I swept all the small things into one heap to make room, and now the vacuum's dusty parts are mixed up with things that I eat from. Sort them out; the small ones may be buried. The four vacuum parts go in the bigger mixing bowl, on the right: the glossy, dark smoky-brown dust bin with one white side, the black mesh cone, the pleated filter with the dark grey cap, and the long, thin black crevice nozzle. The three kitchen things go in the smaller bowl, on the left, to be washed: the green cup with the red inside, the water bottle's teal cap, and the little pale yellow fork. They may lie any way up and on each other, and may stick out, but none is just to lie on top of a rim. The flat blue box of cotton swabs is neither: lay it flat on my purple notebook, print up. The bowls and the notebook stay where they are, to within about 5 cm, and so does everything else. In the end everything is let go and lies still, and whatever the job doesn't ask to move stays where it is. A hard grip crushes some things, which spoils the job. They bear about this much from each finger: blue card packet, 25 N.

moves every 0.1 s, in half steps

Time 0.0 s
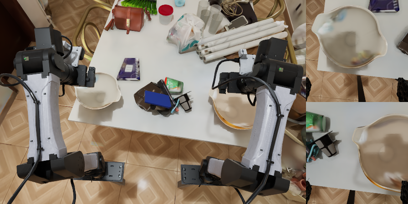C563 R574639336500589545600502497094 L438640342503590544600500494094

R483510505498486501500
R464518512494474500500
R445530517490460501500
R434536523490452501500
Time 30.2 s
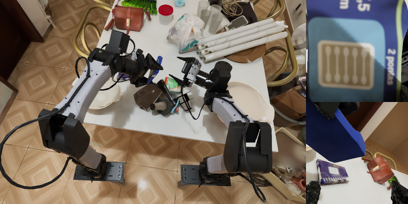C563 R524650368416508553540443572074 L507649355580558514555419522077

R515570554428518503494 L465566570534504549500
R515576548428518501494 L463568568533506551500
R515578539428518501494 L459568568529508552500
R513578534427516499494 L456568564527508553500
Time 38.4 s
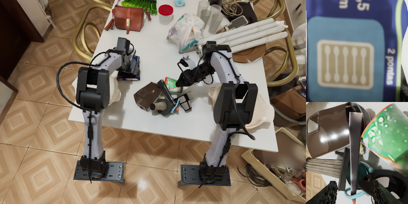C563 R534682364437578500566553553040 L471708408510589544597501475077

L499502498498500501518
L499502498500500500518
L499504498498500501511
hold
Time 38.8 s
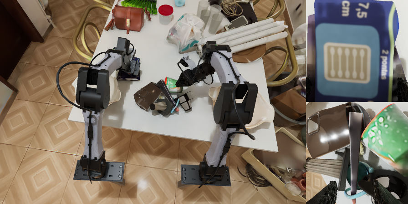C563 R534682364437578500566553553040 L471708408510589544597501475093

hold
hold
hold
hold
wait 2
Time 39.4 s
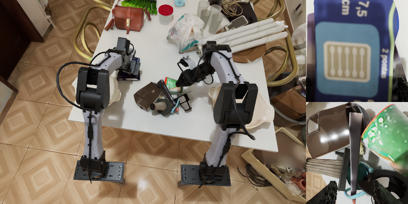C563 R534682364437578500566553554040 L471708407510590543597501475093

R481518499 L498474492
R465538499501500498500 L495446483
R456552498 L494426479
R456560500 L495398483
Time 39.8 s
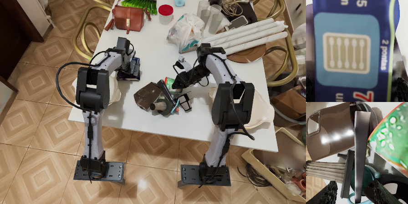C563 R529685363437578497565554554040 L470707405509592539597501475093

R465558508505504496500 L497370490508500498500
R469554515508506498500 L499350498512500497500
R477544515508504498500 L501374496512500497500
R483536515508504498500 L499382490508500498500
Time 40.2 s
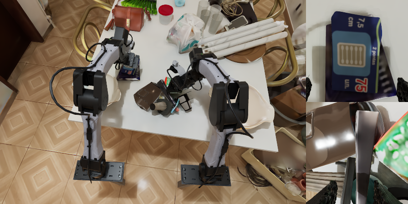C563 R523691362437578498565554553040 L470692406510590542597501475093

R487532514506504498500 L500390484
R488536510 L498388486
R489534505 L498400486
R491534505 L499420482
